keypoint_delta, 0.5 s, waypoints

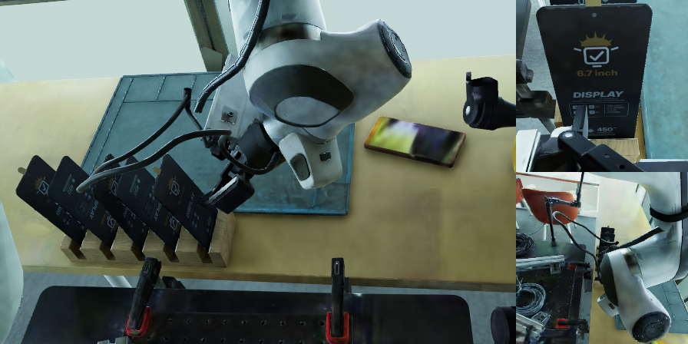R -188 606 513, -76 64 11, 15 1 99, 88. Camera 714, -14 75 64, 98 19 0

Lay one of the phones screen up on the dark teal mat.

R486509466492491507490488498
